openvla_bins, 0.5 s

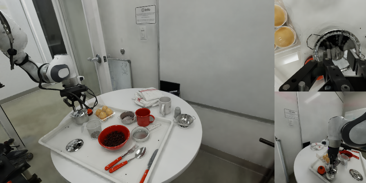R -373 110 938, 10 90 43, -91 25 -32, 30. Camera 598, -9 -88 -46

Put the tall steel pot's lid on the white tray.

128 132 130 127 129 128 93
